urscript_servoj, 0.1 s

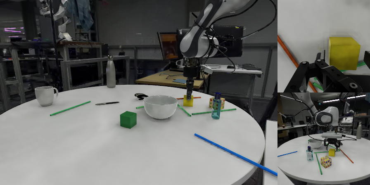R joints -32 28 3 -119 0 146 -51, 514 -282 44, 0 1 -100, -38 93 1, 74. Camera 189 597 303, 58 -77 -25, -80 -60 0
servoj([-0.5622, 0.4934, 0.0566, -2.0743, 0.0065, 2.5527, -0.8938])
rq_move(40)

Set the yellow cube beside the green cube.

servoj([-0.5587, 0.5145, 0.0525, -2.0684, 0.0037, 2.5721, -0.8848])
rq_move(53)
